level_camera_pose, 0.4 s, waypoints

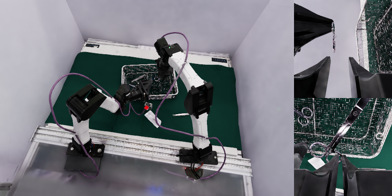R 89 770 556, -6 96 28, 99 2 17, 6. L 19 791 534, 90 6 44, -5 100 -5, 30. Camera 932, 0 88 48, 100 0 0
R522693389494596528599502517006 L505698384590506544495600495030

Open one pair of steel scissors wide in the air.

R523691389496596529599500515000 L509695386589502545498600499032
